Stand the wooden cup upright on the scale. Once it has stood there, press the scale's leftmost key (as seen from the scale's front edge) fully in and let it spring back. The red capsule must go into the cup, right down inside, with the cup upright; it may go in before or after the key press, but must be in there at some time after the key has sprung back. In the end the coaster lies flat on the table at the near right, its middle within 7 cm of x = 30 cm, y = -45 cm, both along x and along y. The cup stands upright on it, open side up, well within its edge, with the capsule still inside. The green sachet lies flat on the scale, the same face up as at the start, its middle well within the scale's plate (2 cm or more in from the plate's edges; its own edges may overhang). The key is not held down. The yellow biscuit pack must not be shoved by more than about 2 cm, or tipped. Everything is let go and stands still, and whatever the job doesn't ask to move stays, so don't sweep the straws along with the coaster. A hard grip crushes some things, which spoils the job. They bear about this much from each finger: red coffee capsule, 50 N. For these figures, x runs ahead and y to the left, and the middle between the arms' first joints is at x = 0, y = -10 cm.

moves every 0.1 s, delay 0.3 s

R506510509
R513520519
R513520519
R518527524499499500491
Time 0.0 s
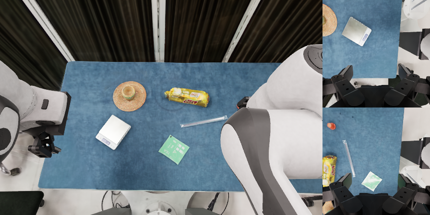C568 R553640287500600498499498400085e555553171 L430640288500600496500496400085e430553172

R521531527499498499491
R525535532500498499493
R521528527
R521529528499498499494
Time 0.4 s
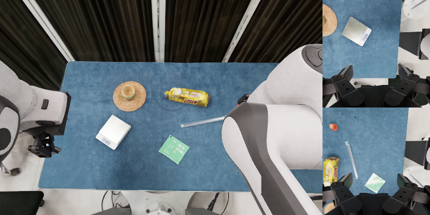C568 R556645292499600499498499400076e555551177 L430640288500600496500496400085e430553172

R522529531499498499495
R525532534499498499495
R522528528
R522530529499498498494
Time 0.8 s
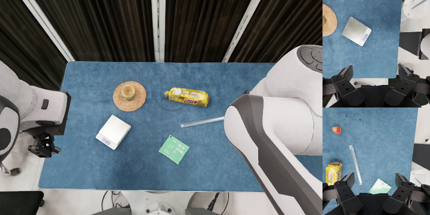C568 R561653299499600499498499400070e555547188 L430640288500600496500496400085e430553172

R523532532500498498494
R525534535
R521529528
R522531529499498499495
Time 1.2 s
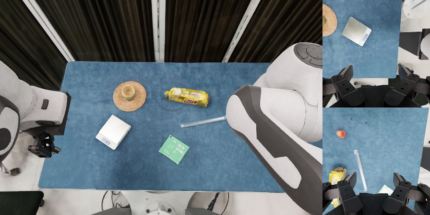C568 R566661307499600499498499400064e556546201 L430640288500600496500496400085e430553172

R523532531499497499495
R525535535
R521530529
R520532530500498500494
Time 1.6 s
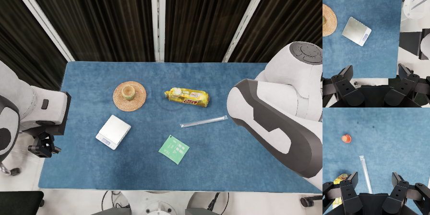C568 R571668314499600499499499400059e557546213 L430640288500600496500496400085e430553172

R520533532500499500494
R521536535
R518530529
R518533530500499501493
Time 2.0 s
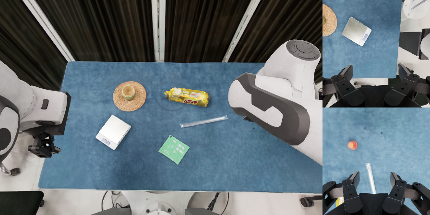C568 R577676322501600499501499400053e558548226 L430640288500600496500496400085e430553172

R518535531501498501493
R519535531501498501495
R517533528
R514531524
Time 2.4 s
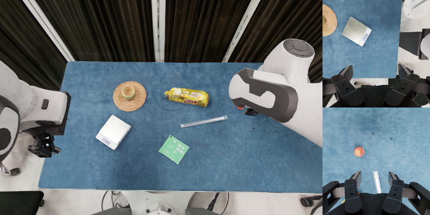C568 R581684329501600499501499400046e560551237 L430640288500600496500496400085e430553172

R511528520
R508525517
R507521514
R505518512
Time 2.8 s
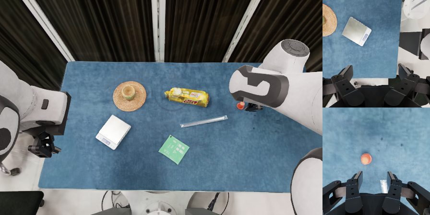C568 R586691335501600499502499400046e561556246 L430640288500600496500496400085e430553172

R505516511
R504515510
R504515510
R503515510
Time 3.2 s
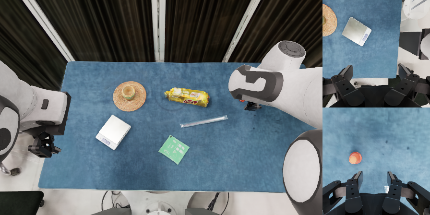C568 R587696337501600498502498400046e562559251 L430640288500600496500496400085e430553172

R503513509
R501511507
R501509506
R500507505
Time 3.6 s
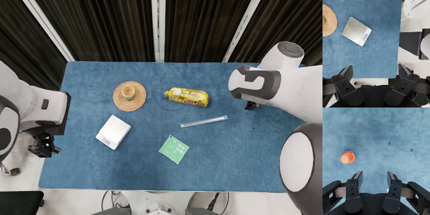C568 R588698338502600498502498400046e562560253 L430640288500600496500496400085e430553172

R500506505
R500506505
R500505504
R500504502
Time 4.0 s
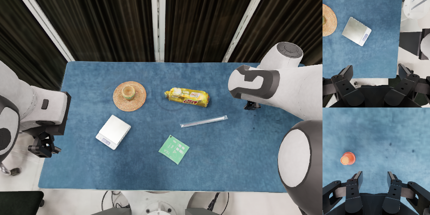C568 R588699339501600499502499400046e562561254 L430640288500600496500496400085e430553172

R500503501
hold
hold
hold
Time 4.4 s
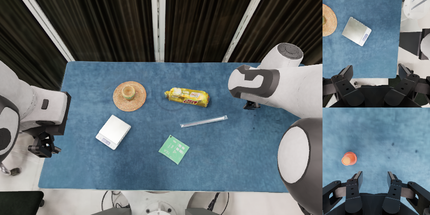C568 R589700340500600499502499400046e563562255 L430640288500600496500496400085e430553172

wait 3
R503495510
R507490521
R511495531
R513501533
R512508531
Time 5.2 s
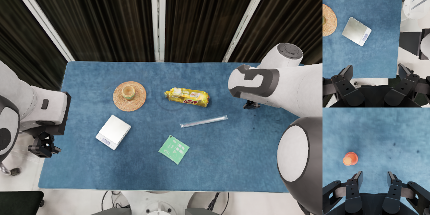C568 R589699342501600501502501400046e563563256 L430640288500600496500496400085e430553172

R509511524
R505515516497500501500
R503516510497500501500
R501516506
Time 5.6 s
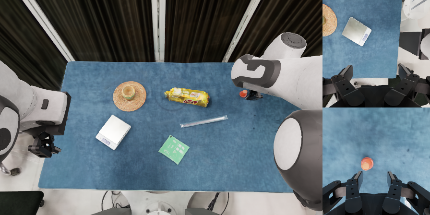C568 R593699352501600502502502400046e564566260 L430640288500600496500496400085e430553172

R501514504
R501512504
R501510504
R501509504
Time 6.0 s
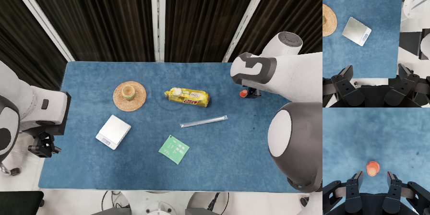C568 R593703354501600501502501400046e565570264 L430640288500600496500496400085e430553172

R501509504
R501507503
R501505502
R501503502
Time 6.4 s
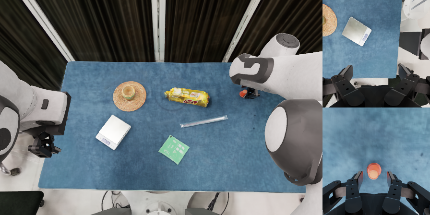C568 R594706355500600500502500400046e566572266 L430640288500600496500496400085e430553172

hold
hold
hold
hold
